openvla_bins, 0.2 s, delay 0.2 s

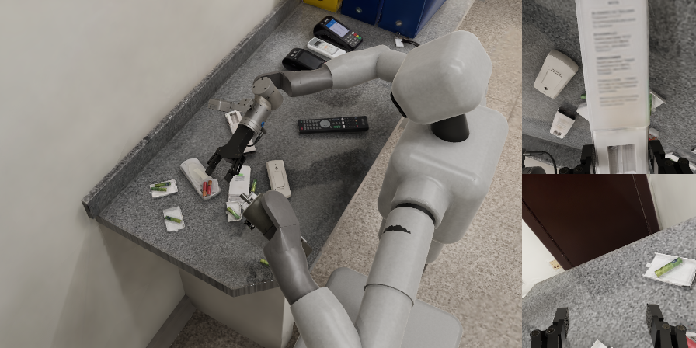R -106 -1 1356, -50 83 -26, -72 -23 65, 64. L -3 88 1264, -5 3 100, -67 74 -6, 45. Camera 1169, 0 -63 -77

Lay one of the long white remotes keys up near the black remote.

141 127 122 117 120 121 228 128 122 124 142 129 137 108
